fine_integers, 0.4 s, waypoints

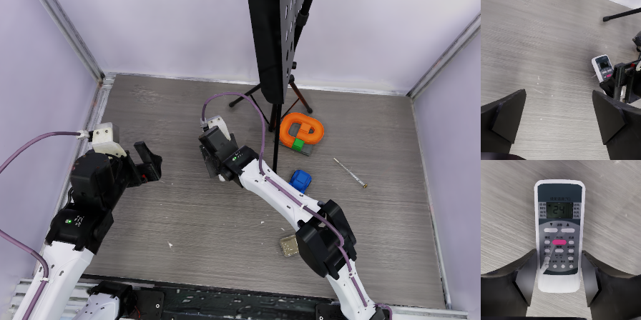R 408 80 57, 52 25 -82, 45 -89 1, 54. L 335 270 217, 88 -3 -48, 11 -96 26, 87. Camera 61 6 892, 40 2 -92, 7 -100 1
40759,8007,5749,-27947,-6753,-8936,5414,33453,26959,21721,25469,3319,14970,8720

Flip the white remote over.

39685,5926,9023,-26017,-9199,-12629,1352,33812,23283,19945,25619,2349,11652,8720
